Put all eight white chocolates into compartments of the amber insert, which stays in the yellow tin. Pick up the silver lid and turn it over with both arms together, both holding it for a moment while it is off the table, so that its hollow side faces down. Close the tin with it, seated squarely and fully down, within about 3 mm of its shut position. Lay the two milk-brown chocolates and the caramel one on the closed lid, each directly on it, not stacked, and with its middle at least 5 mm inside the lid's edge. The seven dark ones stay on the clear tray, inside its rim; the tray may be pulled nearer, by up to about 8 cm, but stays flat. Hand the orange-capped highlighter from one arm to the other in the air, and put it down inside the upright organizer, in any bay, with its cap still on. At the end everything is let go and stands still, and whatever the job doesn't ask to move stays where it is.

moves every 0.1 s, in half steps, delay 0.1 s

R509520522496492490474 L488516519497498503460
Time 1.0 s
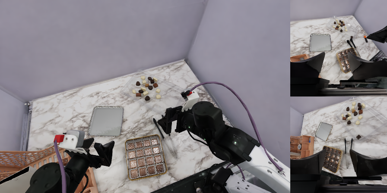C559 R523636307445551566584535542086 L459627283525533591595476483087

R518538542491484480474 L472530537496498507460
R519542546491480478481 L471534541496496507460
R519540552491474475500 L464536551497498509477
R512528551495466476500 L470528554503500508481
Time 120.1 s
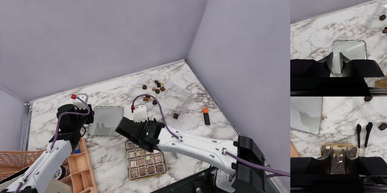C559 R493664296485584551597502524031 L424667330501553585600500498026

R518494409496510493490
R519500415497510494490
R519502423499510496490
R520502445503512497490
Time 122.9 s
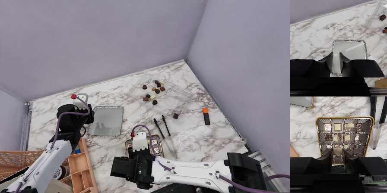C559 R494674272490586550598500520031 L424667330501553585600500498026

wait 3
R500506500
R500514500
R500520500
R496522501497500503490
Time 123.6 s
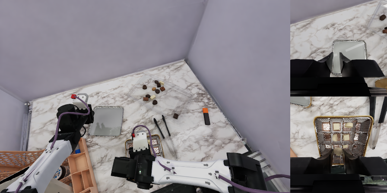C559 R495675272491586550598498520031 L424667330501553585600500498026

R490514502
R490510502
R494510500
R497508500
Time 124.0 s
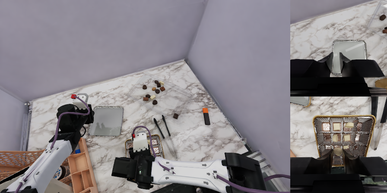C559 R495676272490586550598500520031 L424667330501553585600500498026

R497506500497500500514
R496504501497500500506
R494502500497500503505
R494500500
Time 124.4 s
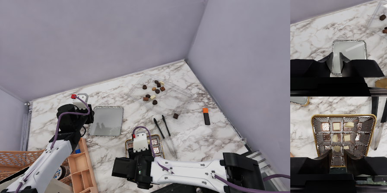C559 R495678272491586550598499520038 L424667330501553585600500498026

R494498497
R494498497
R496498499
R497466503
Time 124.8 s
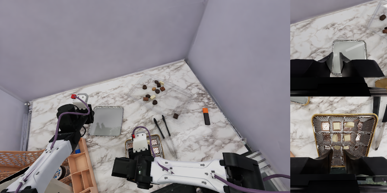C559 R495678271491587549598499520036 L424667330501553585600500498026

R499432507
R503414525499498501516
R506400548499496501516
R519420572499494499512
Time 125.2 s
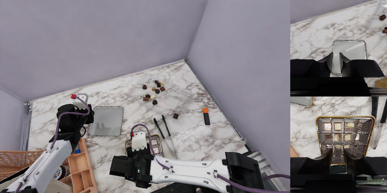C559 R494673272490587548598500520046 L424667330501553585600500498026

R528438586499490499500
R525456577499488499500
R520464577499484499500
R510466579500482503500
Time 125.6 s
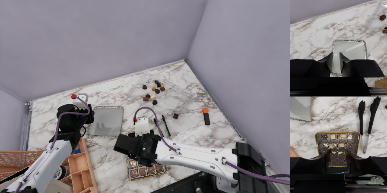C559 R498668285493589546598498520052 L424667330501553585600500498026

R504466588500482506500
R501466596502484507500
R499468599502482507500
R497476598500482506500
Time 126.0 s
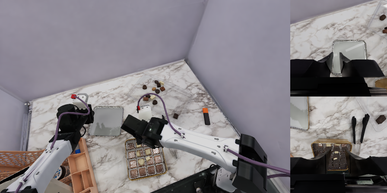C559 R502667298492590543597498523052 L424667330501553585600500498026

R497486598499482501500
R499492596499482501500
R500490595499482501500
R501488596499482501500
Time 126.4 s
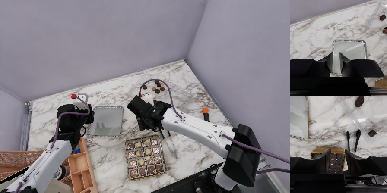C559 R504667313490591541596499527052 L424667330501553585600500498026

R500484598500482503500
R503486598499482501500
R508492592497482500500
R510492590497482500500
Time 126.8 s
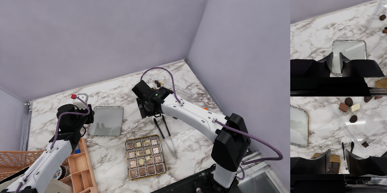C559 R505666328487591539595500532052 L424667330501553585600500498026

R513494585496482499500
R514498583496484499500
R514502583497484497500
R512506573497486497500
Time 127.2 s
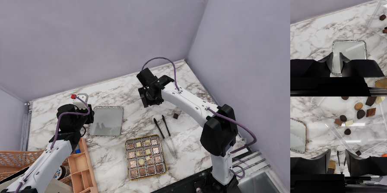C559 R507667343485591537593501536052 L424667330501553585600500498026

R514512569497486497500
R512514562496488499500
R511512558496490499500
R508504541497492500500
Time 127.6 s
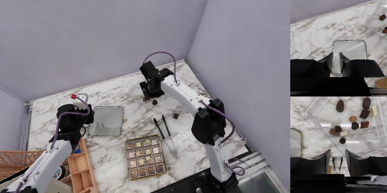C559 R508671354484592536592500540052 L424667330501553585600500498026

R509504531497492500500
R506502523497492500500
R503500528500494500500
R505502527
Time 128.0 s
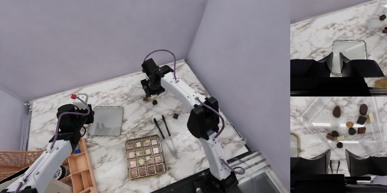C559 R510673360484593534591500542052 L424667330501553585600500498026

R507504521
R507500518
R505496521
R505496521
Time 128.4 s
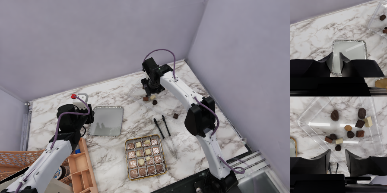C559 R510676363485593534591500542052 L424667330501553585600500498026

R506498517
R504496510
R503494506
R501490504
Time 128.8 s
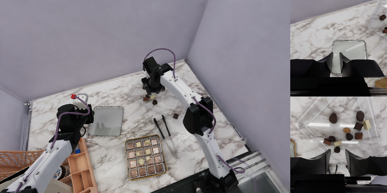C559 R511677365485593534591500542052 L424667330501553585600500498026

R501488504
R500488506
R500490506
R501494504
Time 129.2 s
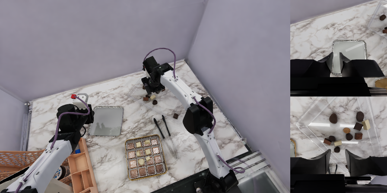C559 R511676365484593534590500543052 L424667330501553585600500498026

hold
R503504497
R500504497
hold
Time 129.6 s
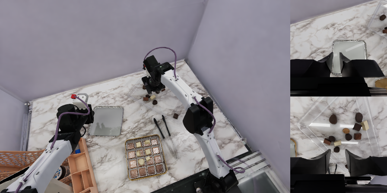C559 R511675366484593534590500543052 L424667330501553585600500498026

hold
R497518500499484499491
R493536502499470499491
R493548502499466499493
R493556504500470500500
R494544506501478501500
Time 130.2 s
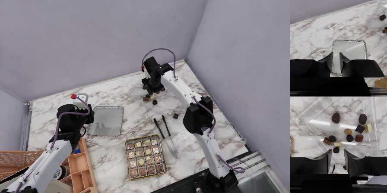C559 R511678365481593531585500553043 L424667330501553585600500498026

R493532510503486503500
R490522513504492504500
R492520511504496504500
R494526509
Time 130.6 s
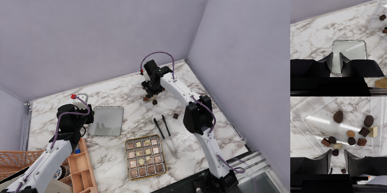C559 R510683365479593529581500558043 L424667330501553585600500498026

R496530504
R497522506
R497520506
R497518506
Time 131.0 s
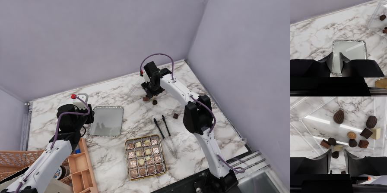C559 R510686365478593529581500559043 L424667330501553585600500498026

R497516506
R499512504
R497510503
R499510501
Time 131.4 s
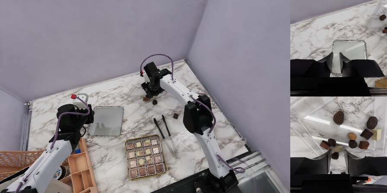C559 R510687366478593529581500559043 L424667330501553585600500498026

R499508501
R499508501
R499506501
hold
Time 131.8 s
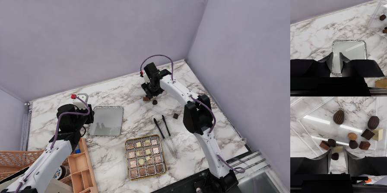C559 R510688366478593529581501559043 L424667330501553585600500498026

hold
hold
hold
hold
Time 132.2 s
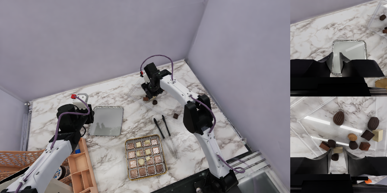C559 R510688366477593530581501559043 L424667330501553585600500498026

hold
R500500500500500500460
R500500500500500500460
R500500500500500500469
R500500500500500500469
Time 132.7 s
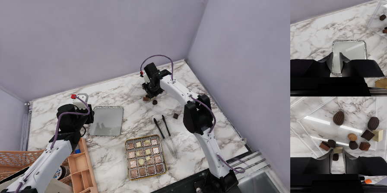C559 R510688366477593530581501559032 L424667330501553585600500498026

R500498500500500500469
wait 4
R499488501
R497478503
R497464506
R497452506
R498440490501502499490
R504432473
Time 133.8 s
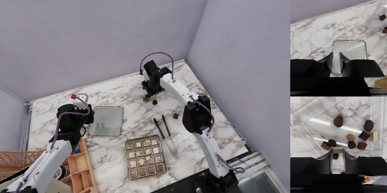C559 R509684368477592531581501559032 L424667330501553585600500498026

R505418446497506497490
R500390428499510499490
R499376415504514501490
R487368410510514504490
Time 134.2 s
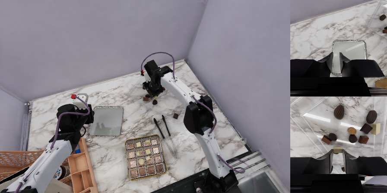C559 R512681361480595526582501557032 L424667330501553585600500498026

R486388422510514504490
R485416427511516505490
R489446425510518504490
R496464415507518501490
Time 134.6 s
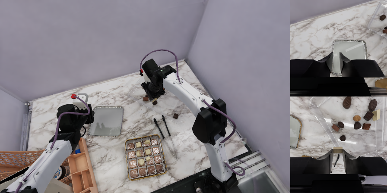C559 R510668349480594527584502554032 L424667330501553585600500498026

R487458415510518504490
R480450423516518507490
R482450421517520508490
R485454418516522507490
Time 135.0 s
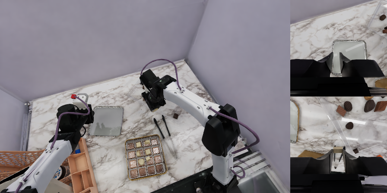C559 R511669333484595526586501550032 L424667330501553585600500498026

R486458417514522508490
R487464418513522507490
R489466417513522507490
R490468418513522507490
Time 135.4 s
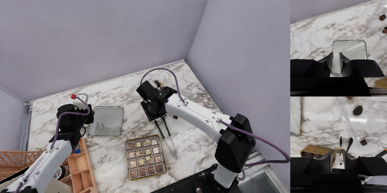C559 R509667319486595528589500545032 L424667330501553585600500498026

R492470417511524505490
R493470415511524505490
R494472414511524505490
R499474412510524504490
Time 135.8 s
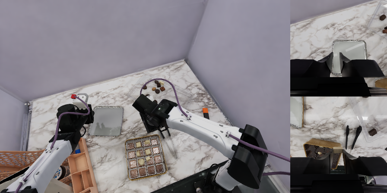C559 R508667305487595530592500540032 L424667330501553585600500498026

R500476411510524504490
R503476411509524503490
R509480411507524501490
R513482409507526501490
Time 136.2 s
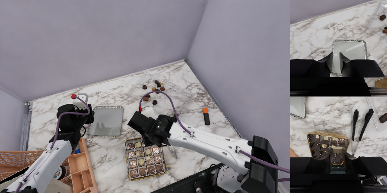C559 R506666290487594532594501535032 L424667330501553585600500498026

R514484411508526500490
R516484415508526500490
R514490419508524500490
R516498429508522500490
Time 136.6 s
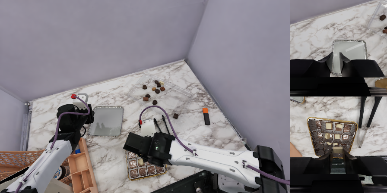C559 R505666275489594532596501529032 L424667330501553585600500498026

R519498452508520500490
R516504466508516500490
R515506479508514500490
R515508481510510501490
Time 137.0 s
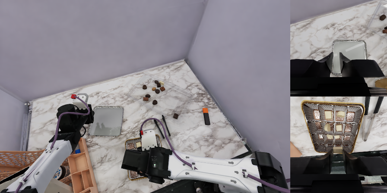C559 R505668266492594532597501524032 L424667330501553585600500498026

R511510486510508501490
R506510491511506503490
R501506496510506504490
R501504499510506504490
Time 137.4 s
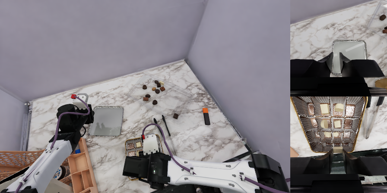C559 R507672263493594532598499522032 L424667330501553585600500498026

R501504501509504503490
R503506503510504501490
R503510506510502501490
R504508504510502501490
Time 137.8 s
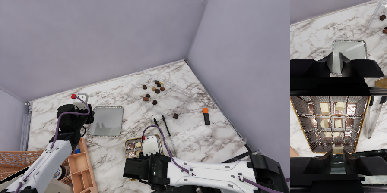C559 R506673262492594533598501521032 L424667330501553585600500498026

R504504504508502500490
R503498506510502498490
R503496506510502498490
R504496504510502498490
